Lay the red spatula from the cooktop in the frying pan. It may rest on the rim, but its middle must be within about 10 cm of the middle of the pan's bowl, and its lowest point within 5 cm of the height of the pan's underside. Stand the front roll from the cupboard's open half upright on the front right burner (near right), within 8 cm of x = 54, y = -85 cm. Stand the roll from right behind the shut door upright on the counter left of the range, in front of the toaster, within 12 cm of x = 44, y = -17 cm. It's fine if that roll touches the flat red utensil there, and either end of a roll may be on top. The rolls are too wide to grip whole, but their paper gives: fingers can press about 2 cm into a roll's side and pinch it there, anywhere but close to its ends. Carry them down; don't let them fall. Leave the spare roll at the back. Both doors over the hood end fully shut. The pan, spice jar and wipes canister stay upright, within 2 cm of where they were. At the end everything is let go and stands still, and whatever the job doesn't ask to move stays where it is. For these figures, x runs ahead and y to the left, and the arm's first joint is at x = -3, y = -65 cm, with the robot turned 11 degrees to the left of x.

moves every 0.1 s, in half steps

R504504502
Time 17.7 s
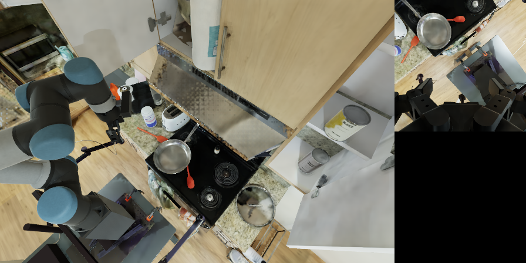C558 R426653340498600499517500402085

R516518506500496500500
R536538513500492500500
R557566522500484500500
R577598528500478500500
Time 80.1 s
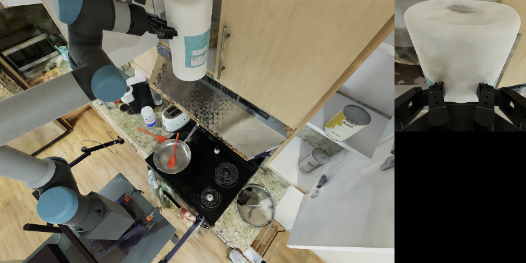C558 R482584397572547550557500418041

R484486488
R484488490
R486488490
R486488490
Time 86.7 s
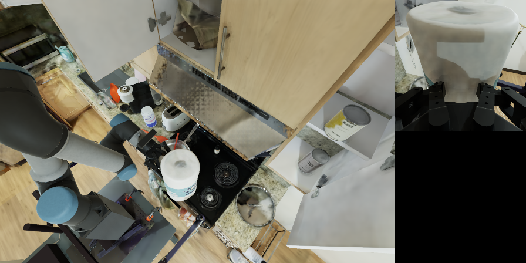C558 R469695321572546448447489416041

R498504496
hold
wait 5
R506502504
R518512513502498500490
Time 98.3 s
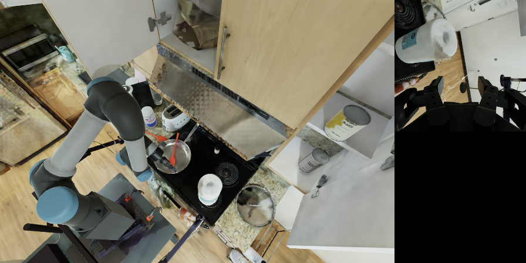C558 R469748339571554454528419449053

R550316622532486485500
R540290621537484483500
R530252627541482481500
R521296601532486485500
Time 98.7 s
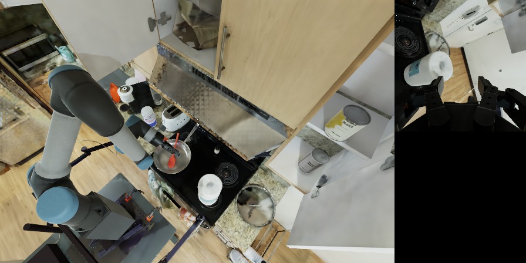C558 R474724354577554467526425439053

R509276596534484485500
R495264586534482485500
R481244581539480483500
R480296559530484487500
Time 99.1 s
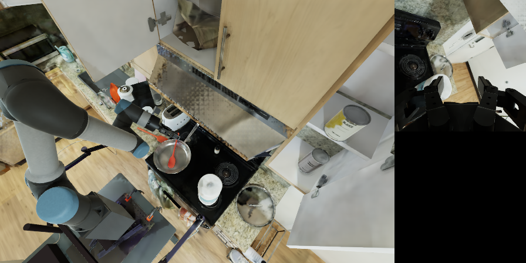C558 R474697364582553480526433431053

R470296549530484487500
R465306539528486487500
R461314531526486489500
R461334523524486489500
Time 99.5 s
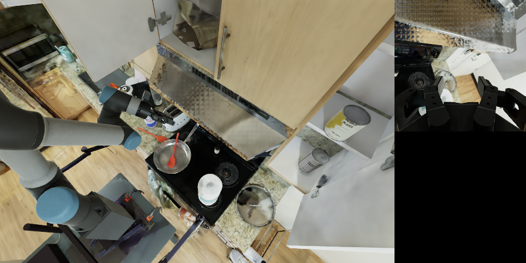C558 R470673369586550491527440425053

R468372515518490493500
R478414509512492494500
R486450506508496496500
R492474504
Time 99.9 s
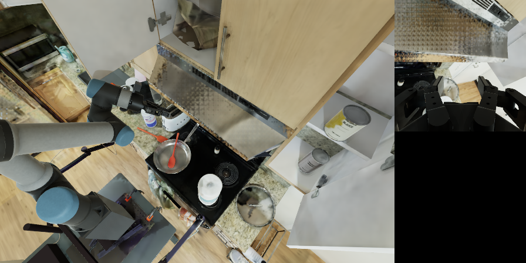C558 R467661370588548497529444423053

R496488502
R500494502
hold
hold
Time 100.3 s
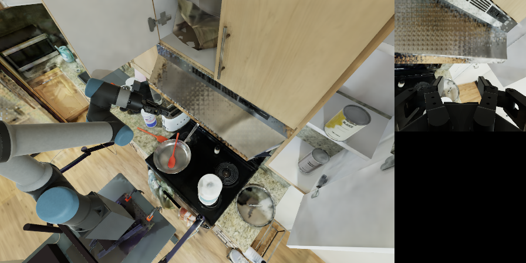C558 R467660371588548498529444422053

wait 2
R512490508504500502500
R545464527516500503500
R590420553532500505500
R642364572550500506500
R684304582564500506500
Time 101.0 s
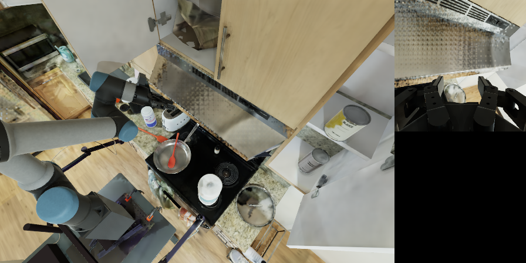C558 R476652376587549504530454416053

R654330563554500506500
R666292551560500504500
R619342530544500503500
R629306520550498502500
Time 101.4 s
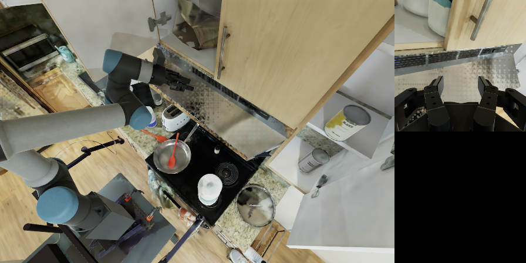C558 R495630384586549516530476408053

R628284508552496500500
R600324501540496499500
R590324493538496499500
R566358488530496499500
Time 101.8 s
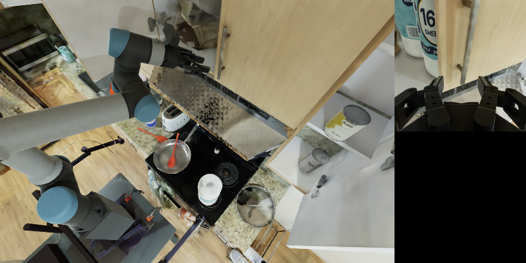C558 R508607385586545526532493405053

R546400489520498499500
R528436491512500498500
R516466495506500500500
R508484496
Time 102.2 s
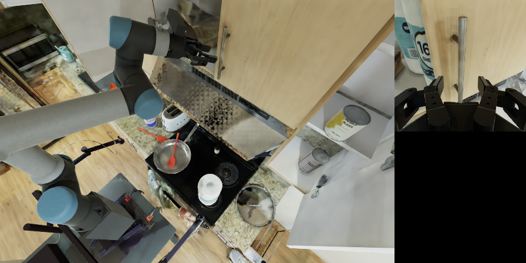C558 R512598384586543529533500405053

R504492498
R502498498
hold
hold
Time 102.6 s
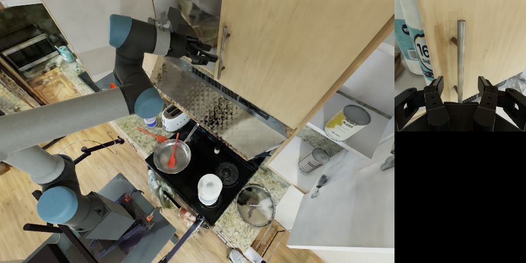C558 R513597384585543529533500405053

hold
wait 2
R508504502500500500485
R514508504500500500485
R520512507500500500485
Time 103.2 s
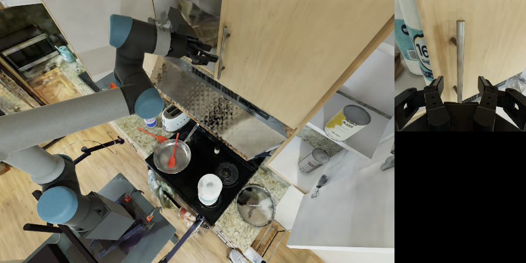C558 R513597384586543529532500405048

R524514509
R526514511
R526514511
R524514511
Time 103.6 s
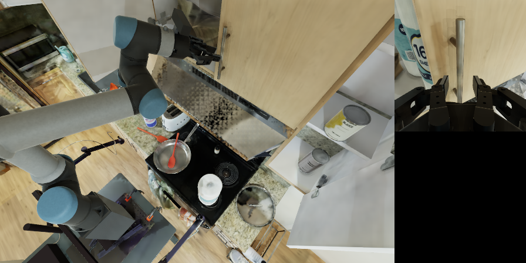C558 R516598384586543529532500405038

R522512509
R520512509
R518512507
R518510507
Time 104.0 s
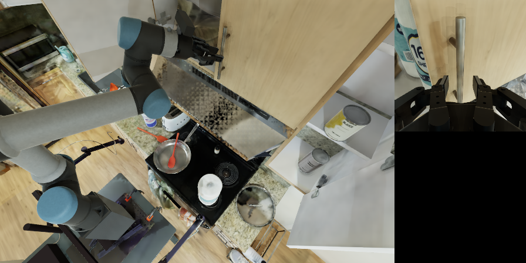C558 R518599385586543529532500405038

R516510506
R514510506
R514510506
R512508506
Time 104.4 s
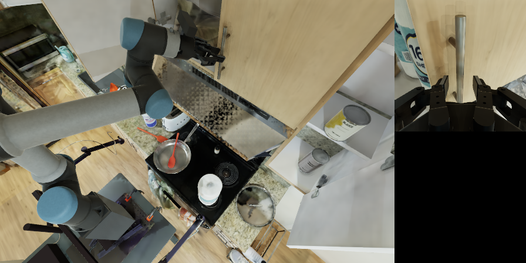C558 R519600386586543529532500405038

R512508504
R512508504
R510508504
R510508504
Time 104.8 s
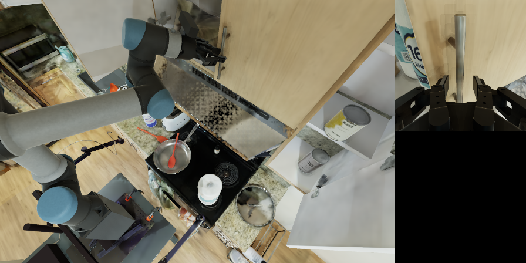C558 R520600386586543529532500405038

R510508504
R510508504
R510508506
R510508506
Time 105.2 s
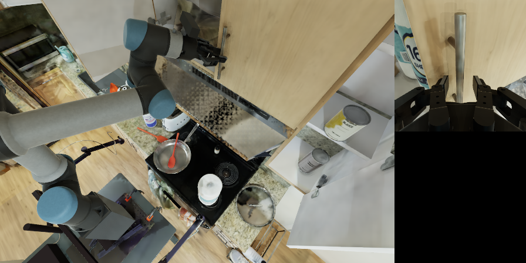C558 R521601386586543529532500405038

R512508506
R510506504
R508506504500500500462
R506506502500500500462
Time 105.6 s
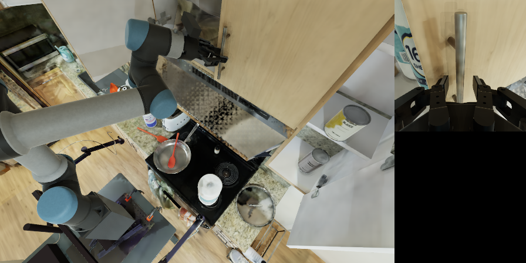C558 R522601387586543529532500405038

R504506502500500500462
R504504502
R504504502500500500473
R504506500500500500488
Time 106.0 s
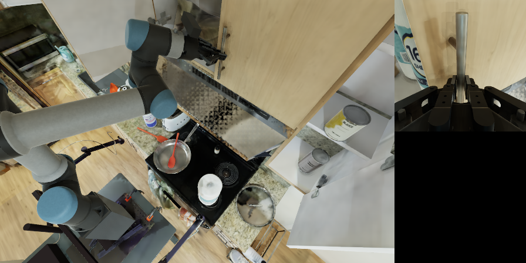C558 R522601387586542530533500405012

R502504502500500500488
R502504502500500500488
R502504500
R502504500
R502504500
R502504500
R502504500
R502504500
R502504500
R502504500
R502504500
R502504500
R502504500
R500504500
R500504498
R500504498
R500504498
R500504498
R500504498
R494504490498496500490
R487504480498492500490
R481504469498488500490
R475506463500486500490
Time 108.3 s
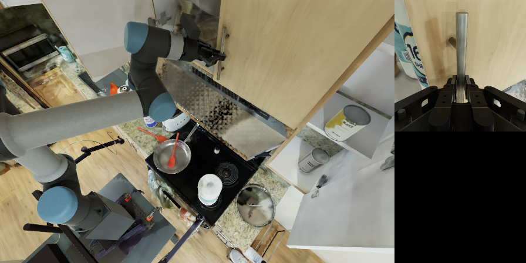C558 R521601386585542532535500406012

R475506463500486500490
R475506461500486500490
R475506459498486502490
R475506457498484502490
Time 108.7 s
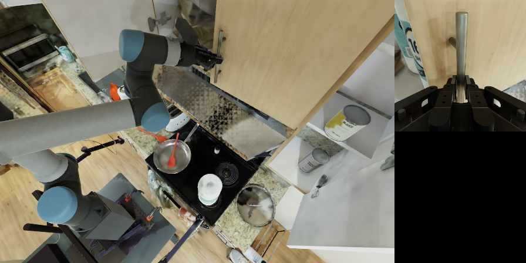C558 R518601381583541538541500409012

R473506455498484502490
R475506457498486502490
R477506457498486502490
R477506457500484500490
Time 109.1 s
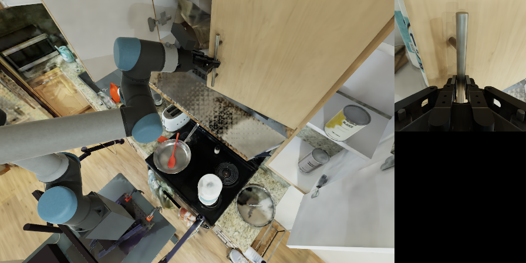C558 R515601377580542543547500412012

R477506455500484500490
R477506453500484500490
R479506457498486502490
R481506455498486502490
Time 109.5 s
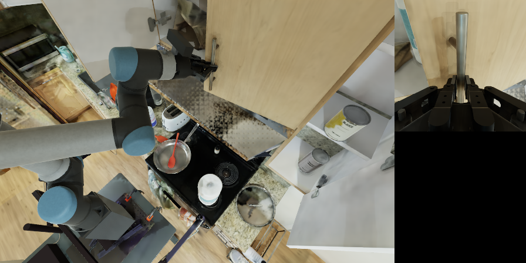C558 R513601372577541548553500415012

R481506455498484502490
R481506453498484502490
R481506453500484500490
R483506455500486500490
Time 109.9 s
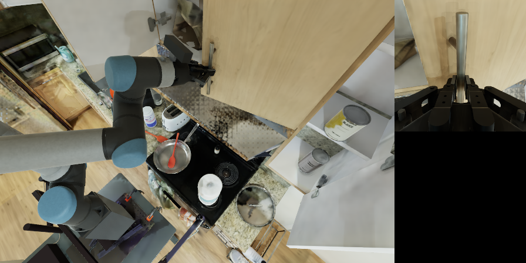C558 R511601367574542553558500418012

R483506455500486500490
R483506453500486502490
R484506451498484502490
R484506451498484502490
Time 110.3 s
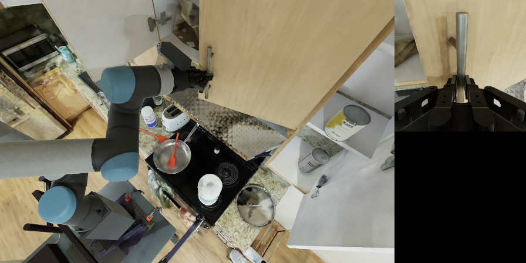C558 R509601362571541557563500422012

R485506456498484502490
R487506456500484500490
R487506454500484500490
R487506454500484500490
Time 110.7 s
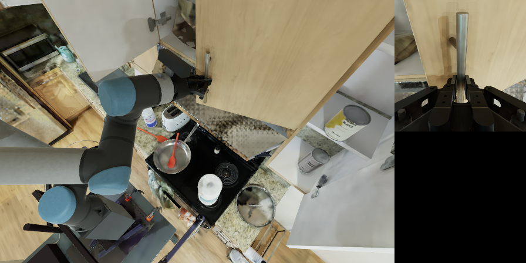C558 R507601356566541562569500427012

R488506452500484502490
R489506456500486502490
R489506454500486502490
R491506454500486502490
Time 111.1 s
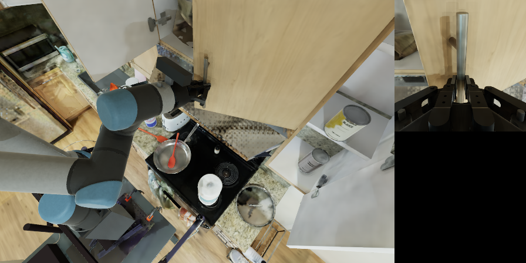C558 R506601351562541567573500432012

R492506452500484500490
R492506452500484500490
R493506456500484500490
R493506454498484502490
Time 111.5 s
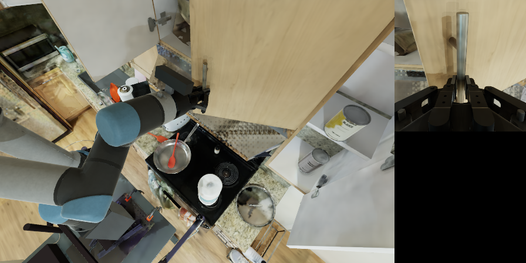C558 R506601345558541571577500437012

R495506454498484502490
R496506452500484502490
R496506452500484502490
R495506456500486502490
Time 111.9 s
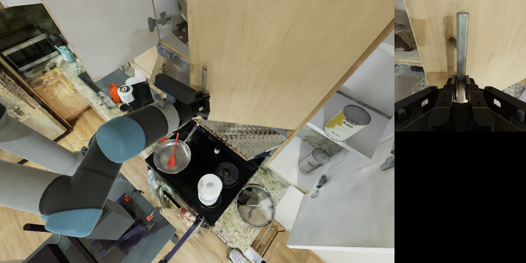C558 R505601340553541574582500442012

R497506456500486502490
R497506456500484502490
R499506454500484500490
R500506452500484500490
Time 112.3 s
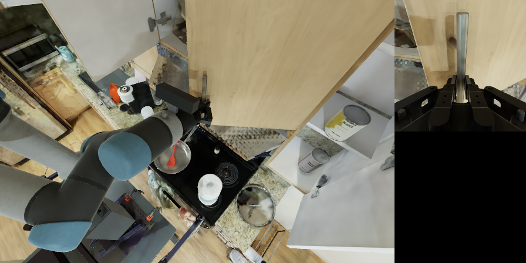C558 R505601334548541577585500447012

R499506456500484500490
R499506456500486502490
R501506458500486502490
R501506460500486502490
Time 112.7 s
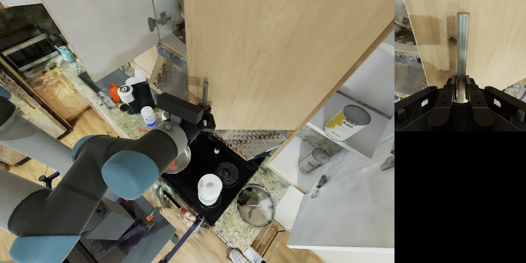C558 R506601329543541580588499453012

R501506464500486502490
R501506466500488502490
R501506470500488502490
R501506474500490502490
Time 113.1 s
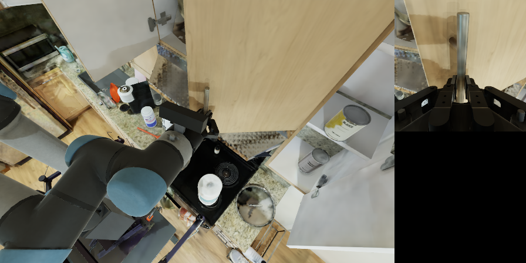C558 R506601324539541582590499457012

R501506476500490502490
R501506480500492502490
R501506480500492502490
R501506482500494502490
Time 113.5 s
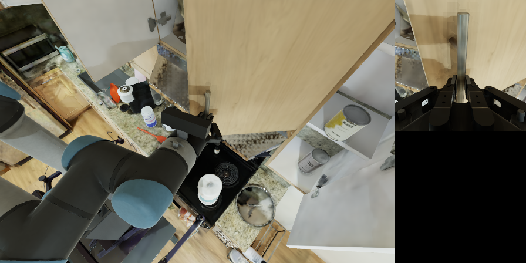C558 R507601322536541584592499461012

R501506484500494502490
R499506484500494502490
R498506486500494502490
R498506488
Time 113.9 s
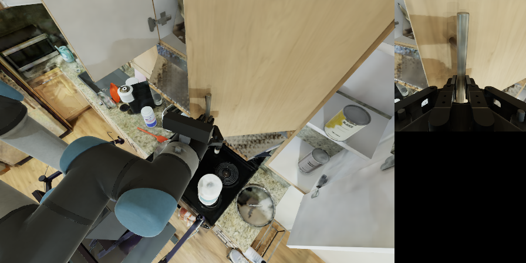C558 R507601320535541585593500462012

R498506488
R498506490498496502490
R498506490
R498506492
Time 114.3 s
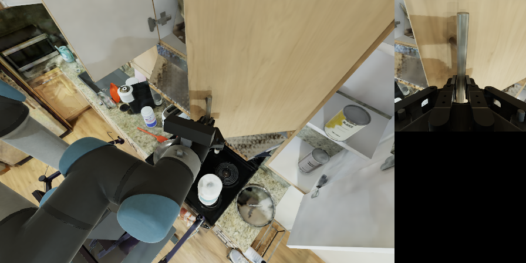C558 R507602318533541585593500464012

R498506492498496502490
R498506492
R498506492
R498506492500496502490
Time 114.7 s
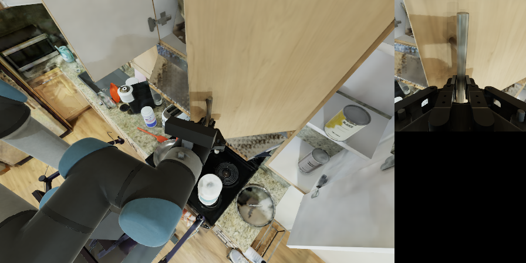C558 R508602318532541585594500465012

R498506492
R498506492500496502490
R498506492
R498506492498496502490
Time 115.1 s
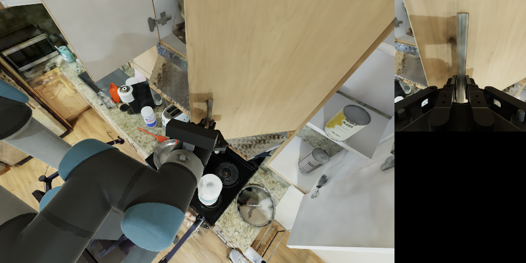C558 R508602317531541586594500466012

R496506494498496502531
R496506496498496502531
R496506498498498502531
R496506500498498502531
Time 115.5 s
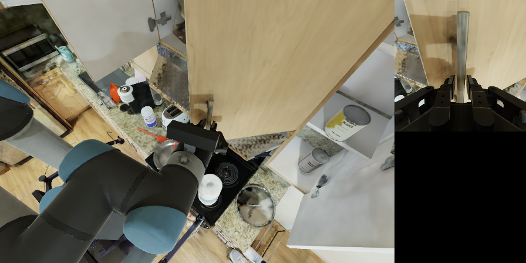C558 R508602316530541586594500467026

R496504500500498500523
R496502500500500500509
hold
hold
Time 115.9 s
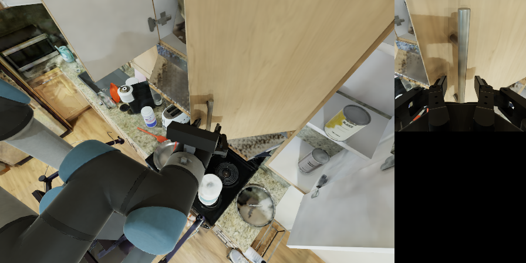C558 R507602316530541586595500467042

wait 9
R494496490498504500500
R473484461490516502500
R444468422482536503500
R414456385472558505500
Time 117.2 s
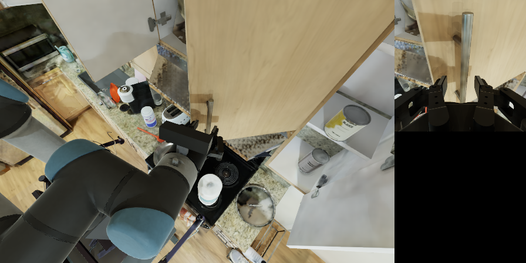C558 R506601313533543584593499464042

R386452358464580507500
R369454348462596507500
R365462354464602505500
R376472374468598503500
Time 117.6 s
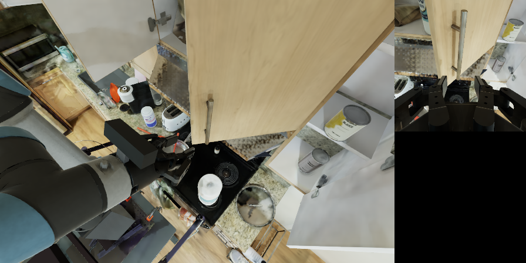C558 R490594294559556558573493432042

R401482405476580501500
R434492438484554499500
R461496465490534500500
R481500481496518500500
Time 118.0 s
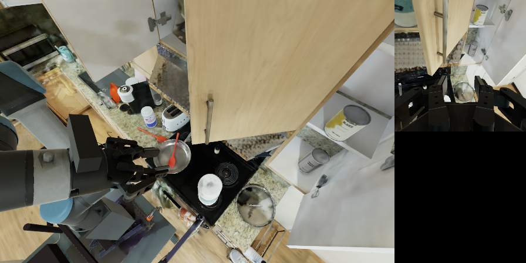C558 R481593286571560537553487416042

R490500492498508500500
R496502496
hold
hold
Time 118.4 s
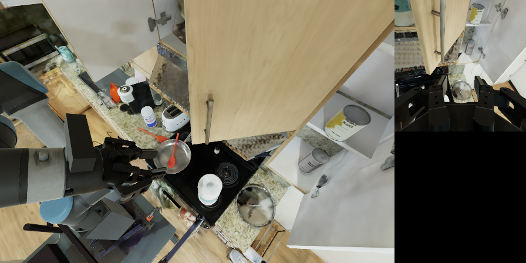C558 R480593285573560533550487415042

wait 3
R500500502
R502504510500500506500
R501510524500500510500
R503514540499500516500
R504518556497500522500
R506520570495500526500
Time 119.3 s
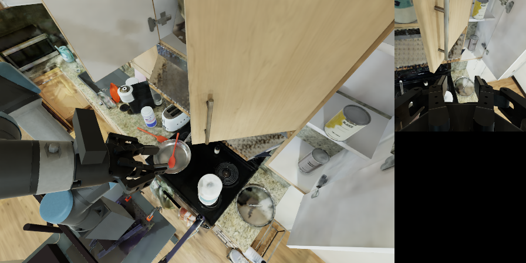C558 R480595289569565533551489415042

R507520584493502528500
R511518596491506526500
R513512608489510524500
R516504621489514518500
